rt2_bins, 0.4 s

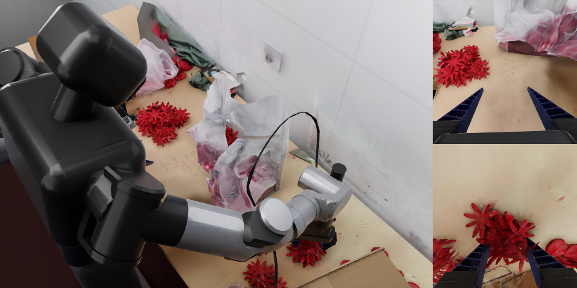R 447 -328 12, 0 1 -100, 70 -71 0, 64. L 231 220 97, 78 -13 -61, -16 -99 1, 103. Camera -114 -619 1141, 40 52 -75, 80 -61 0

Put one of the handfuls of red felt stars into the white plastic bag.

0 128 127 128 128 128 128 203 128 128 128 128 128 128 0
